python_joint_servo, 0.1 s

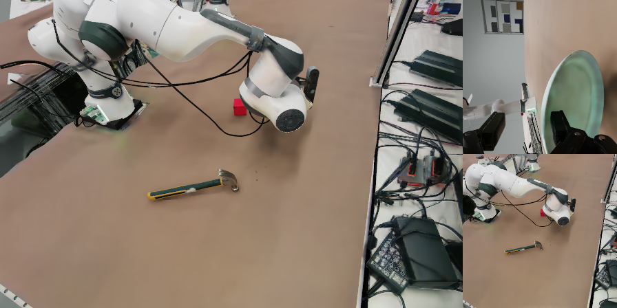R joints -19 62 27 -70 48 91 -35, 638 250 168, -32 92 -21, 6 -20 -98, 55. Camera 851 -533 646, -34 57 -75, 91 41 -11
arm.servo_j([-0.329, 1.082, 0.464, -1.230, 0.832, 1.586, -0.616])
arm.gripper.move(0.055)

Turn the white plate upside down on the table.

arm.servo_j([-0.308, 1.001, 0.439, -1.288, 0.771, 1.666, -0.603])
arm.gripper.move(0.063)
